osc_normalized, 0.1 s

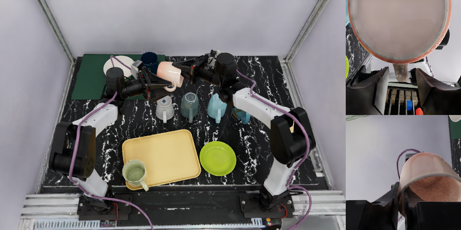R 435 33 301, 59 80 -8, -20 4 -98, 8. L 359 65 269, 33 -94 -5, 11 -2 99, 43. Camera -164 53 958, 51 -1 -86, -1 -100 0

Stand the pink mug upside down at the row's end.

[0.000, 0.000, 0.000, 0.000, 0.000, 0.000, 1.00, 0.000, 0.000, 0.000, 0.000, 0.000, 0.000, 0.15]
